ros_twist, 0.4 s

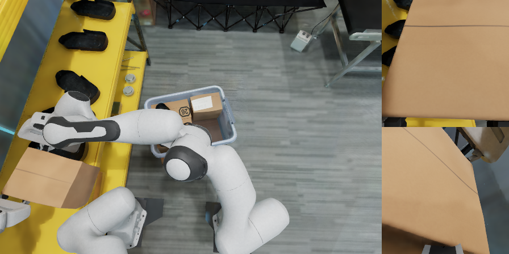R 227 531 325, -58 61 -54, 11 71 69, 0. L 38 578 335, 41 -6 -91, -15 -99 0, 70. Camera 72 -49 1120, 33 2 -94, 6 -100 0

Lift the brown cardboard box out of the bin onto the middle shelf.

right_twist: {linear: {x: -0.124, y: 0.070, z: -0.039}, angular: {x: 0.31, y: -0.01, z: 0.14}}
right_gripper: {position: 0.000}
left_twist: {linear: {x: -0.126, y: 0.050, z: -0.041}, angular: {x: -0.01, y: -0.08, z: 0.12}}
left_gripper: {position: 0.070}
